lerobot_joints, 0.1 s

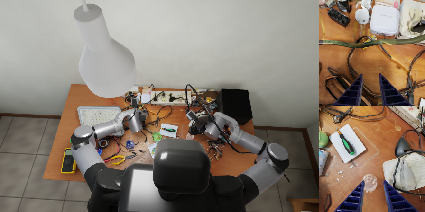R joints -51 -65 52 -118 -63 64 -72, 389 -146 136, 31 32 -89, 71 -70 0, 35. L joints -57 53 -68 -97 35 60 5, 492 181 68, 55 0 -84, 19 -97 13, 30. Camera -20 29 1246, 44 3 -90, 6 -100 0
{"right_j1.pos": -51.2, "right_j2.pos": -65.1, "right_j3.pos": 51.6, "right_j4.pos": -117.6, "right_j5.pos": -63.3, "right_j6.pos": 64.0, "right_j7.pos": -72.3, "right_grip.pos": 34, "left_j1.pos": -57.4, "left_j2.pos": 52.5, "left_j3.pos": -67.8, "left_j4.pos": -96.6, "left_j5.pos": 35.3, "left_j6.pos": 60.3, "left_j7.pos": 5.2, "left_grip.pos": 29}

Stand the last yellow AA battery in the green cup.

{"right_j1.pos": -51.2, "right_j2.pos": -65.1, "right_j3.pos": 51.6, "right_j4.pos": -117.6, "right_j5.pos": -63.3, "right_j6.pos": 64.0, "right_j7.pos": -72.3, "right_grip.pos": 35, "left_j1.pos": -55.5, "left_j2.pos": 52.6, "left_j3.pos": -70.7, "left_j4.pos": -95.6, "left_j5.pos": 26.0, "left_j6.pos": 56.0, "left_j7.pos": 6.7, "left_grip.pos": 29}
